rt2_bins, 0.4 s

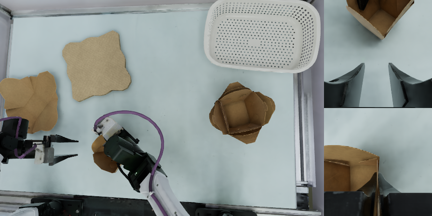R 268 63 64, 40 64 -65, 74 -65 -18, 1. L 230 211 93, 0 -89 -46, -100 -1 1, 41. Camera 295 -193 872, 10 13 -99, 2 -99 -13

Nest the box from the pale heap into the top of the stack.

0 130 130 165 131 125 129 255 128 128 128 128 128 128 137
